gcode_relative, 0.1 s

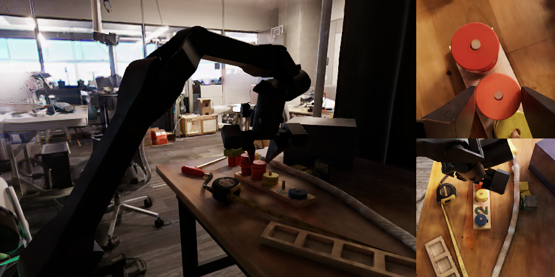R 467 123 61, 19 39 -90, 89 -46 -1, 33. Camera 26 -325 249, 54 82 -21, 83 -55 -2

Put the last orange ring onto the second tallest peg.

G91 G1 X0.0 Y0.0 Z0.0 A0.0 B0.0 C0.0 S50.0
